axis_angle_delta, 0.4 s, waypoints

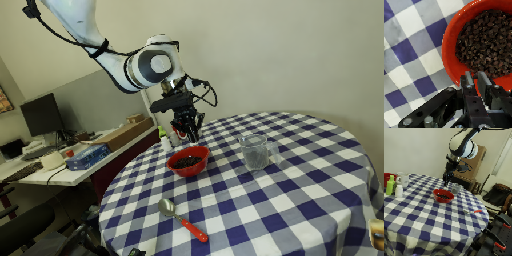R 586 -36 111, 1 -1 -100, -18 98 -2, 13. Camera 88 -415 343, 77 57 -29, 50 -82 -30

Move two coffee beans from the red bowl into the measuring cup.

position: 1.2 -17.9 1.1; rotation: 0.38 0.27 0.88 1.7; gripper: 0.0
